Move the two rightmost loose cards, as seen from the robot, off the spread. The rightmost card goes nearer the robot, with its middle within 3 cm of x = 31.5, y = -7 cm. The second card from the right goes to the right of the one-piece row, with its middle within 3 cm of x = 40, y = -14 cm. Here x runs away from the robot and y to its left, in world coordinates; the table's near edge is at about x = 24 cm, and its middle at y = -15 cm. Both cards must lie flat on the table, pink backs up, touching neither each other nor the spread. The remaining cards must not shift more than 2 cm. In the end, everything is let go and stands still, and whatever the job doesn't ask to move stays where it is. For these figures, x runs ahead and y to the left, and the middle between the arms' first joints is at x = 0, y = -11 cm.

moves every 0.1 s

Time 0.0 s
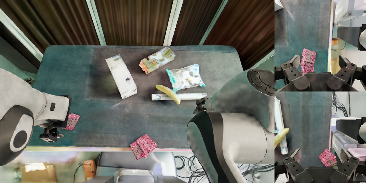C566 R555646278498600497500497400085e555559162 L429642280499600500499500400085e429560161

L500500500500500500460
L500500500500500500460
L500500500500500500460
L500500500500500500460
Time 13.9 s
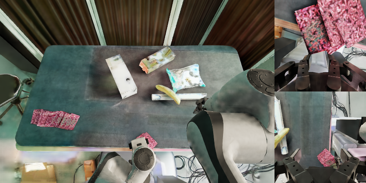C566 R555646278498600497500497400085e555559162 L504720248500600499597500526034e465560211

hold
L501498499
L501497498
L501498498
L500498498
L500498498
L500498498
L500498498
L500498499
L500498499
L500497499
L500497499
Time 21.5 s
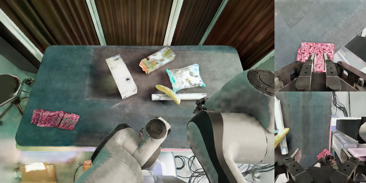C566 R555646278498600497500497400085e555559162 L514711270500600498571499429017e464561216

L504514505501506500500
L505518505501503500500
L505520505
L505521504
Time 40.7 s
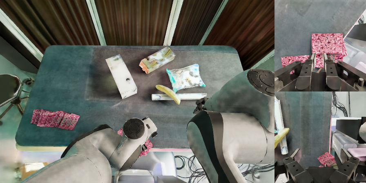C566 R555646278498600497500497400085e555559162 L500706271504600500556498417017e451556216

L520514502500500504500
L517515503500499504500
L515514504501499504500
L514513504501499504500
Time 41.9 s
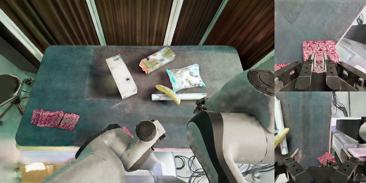C566 R555646278498600497500497400085e555559162 L507709269501600499555499416017e456558217

L504509506
L503507505
L501504504
L500501502
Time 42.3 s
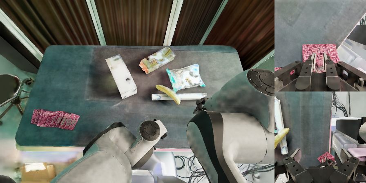C566 R555646278498600497500497400085e555559162 L508711270499600500555500417017e459560219

L499498501
L498497500
L499497499
L499497499
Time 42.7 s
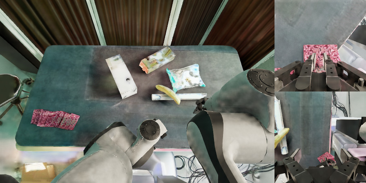C566 R555646278498600497500497400085e555559162 L508712271499600500555501417017e459560219

L499497498
L499497498
L499497498
L499497498
L499497498
L499497498
L499498498
L498498498
L498499499
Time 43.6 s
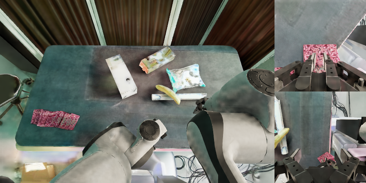C566 R555646278498600497500497400085e555559162 L508711270499600500555500417017e459559219

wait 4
L502505503
L504510505500499500500
L504514505
L504518505
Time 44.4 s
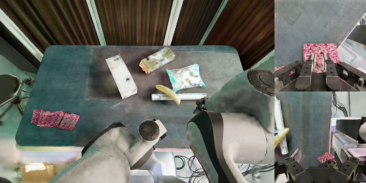C566 R555646278498600497500497400085e555559162 L507711270499600500556500417017e459559219

L504520505
L504522505
L503523503
L503523501
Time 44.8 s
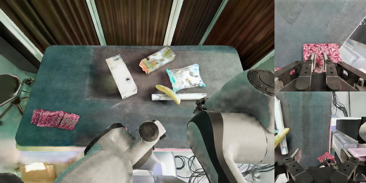C566 R555646278498600497500497400085e555559162 L507714270499600501555501417017e461560220

L503522501
L504521502
L508520505
L512519508
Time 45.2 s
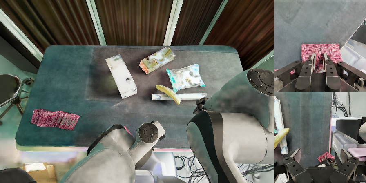C566 R555646278498600497500497400085e555559162 L507716270499600501556501417017e463562221

L519520513
L525523519
L519525528
L511526535
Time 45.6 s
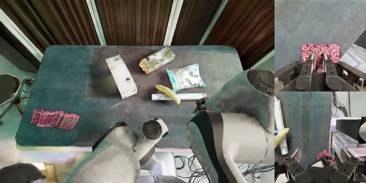C566 R555646278498600497500497400085e555559162 L511716275500600502556502417017e465563223

L499525536
L491523535497499501500
L485522532497499501500
L484521529497499500500
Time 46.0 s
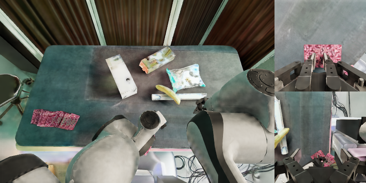C566 R555646278498600497500497400085e555559162 L509716283500600503556502417017e465565227

L480522529496500501500e507517526
L476524535496500501500
L477524534497499501500
L482526528497499500500
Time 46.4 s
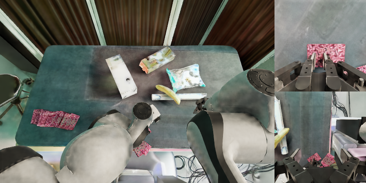C566 R555646278498600497500497400085e555559162 L502717292500600503556502417017e463566230

L489527519497499500500
L491528516497500500500
L492528514496500501500
L491528514496500501500
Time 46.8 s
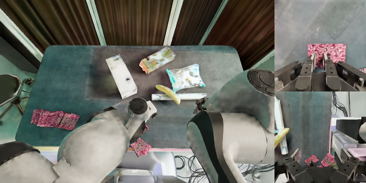C566 R555646278498600497500497400085e555559162 L499717296501600503556502417017e462566233

L491528514496499501500
L492528512497499501500
L493529510497499501500
L493528510497500501500
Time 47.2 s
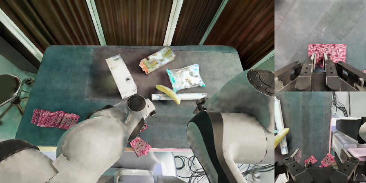C566 R555646278498600497500497400085e555559162 L498717299500600503556502417017e462567234

L492527511497500501500
L491526512497500501500
L492526510496499501500
L494526507496499501500
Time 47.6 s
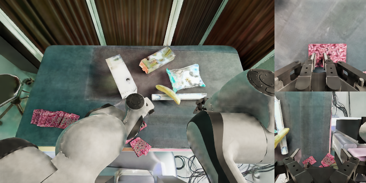C566 R555646278498600497500497400085e555559162 L496717300500600503556502417017e461567234

L496526505497499501500
L497526504497500501500
L500500500500500500500
hold
hold
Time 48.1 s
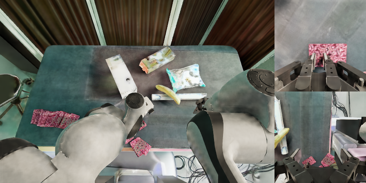C566 R555646278498600497500497400085e555559162 L496716301500600503556503417017e461567234

hold
L501501498
L501502498
L501501498
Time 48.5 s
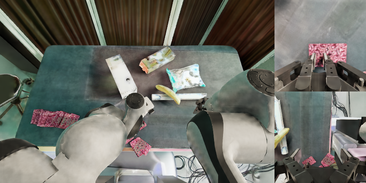C566 R555646278498600497500497400085e555559162 L496716301500600503556503417017e462567234

hold
hold
hold
hold
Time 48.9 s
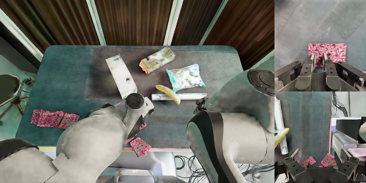C566 R555646278498600497500497400085e555559162 L496717301500600503556502417017e462567234

hold
L500490500500500500540
L500479500500500500540
L496462495500500500540
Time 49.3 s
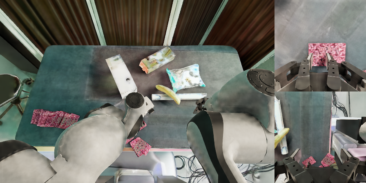C566 R555646278498600497500497400085e555559162 L496715301500600502556502417035e460566232

L491448490500500500540
L482442480500500500540
L474442472501500501532
L466450463501499501521
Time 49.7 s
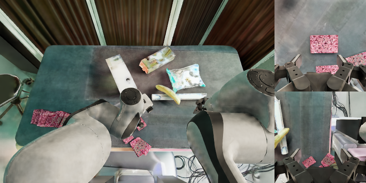C566 R555646278498600497500497400085e555559162 L493700297501600501555501417080e450558223

L463457458501499501509
L467469463
L474478471
L481485481503499501500
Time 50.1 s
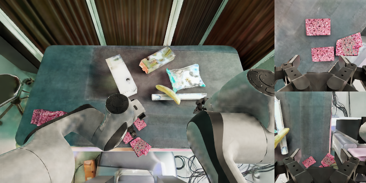C566 R555646278498600497500497400085e555559162 L485691286502600500555499417085e436552212

L485490489503499502500
L487493494503499502500
L487493497503498503500
L487493498503498503500
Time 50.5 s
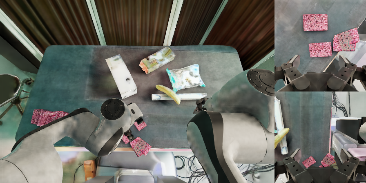C566 R555646278498600497500497400085e555559162 L483690282502600500555499416085e432552208

L487492498503498503500
L488492498503498502500
L489493500503498502500
L491494502503499502500
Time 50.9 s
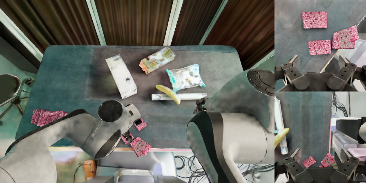C566 R555646278498600497500497400085e555559162 L481689280503600500555499417085e429551206

L492494504503499503500
L492495505503499503500
L492495505503499503500
L493496505503498503500
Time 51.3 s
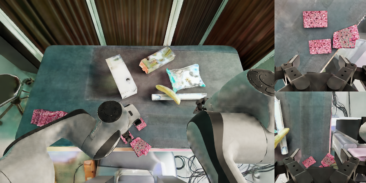C566 R555646278498600497500497400085e555559162 L480688281502600501555500417085e429551205

L494496504502499502500
L497497502
L499498500
hold
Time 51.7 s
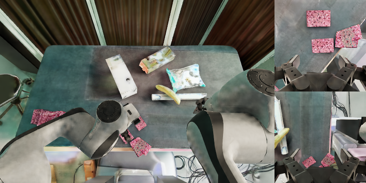C566 R555646278498600497500497400085e555559162 L479687282501600502556502417085e428551205

hold
hold
hold
hold
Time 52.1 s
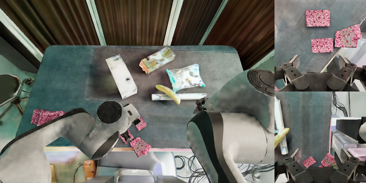C566 R555646278498600497500497400085e555559162 L479687281500600502556502417085e428551204

hold
hold
hold
hold
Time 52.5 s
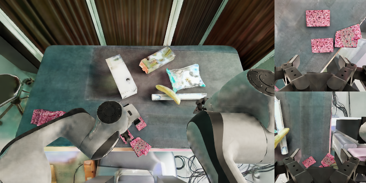C566 R555646278498600497500497400085e555559162 L479687281500600502556502417085e428551204

hold
hold
hold
hold
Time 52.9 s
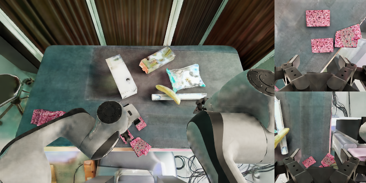C566 R555646278498600497500497400085e555559162 L479687281500600502556502417085e428551204

hold
hold
hold
hold
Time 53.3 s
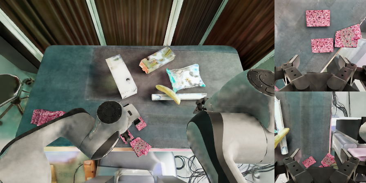C566 R555646278498600497500497400085e555559162 L479687281500600502556502417085e428551204

done
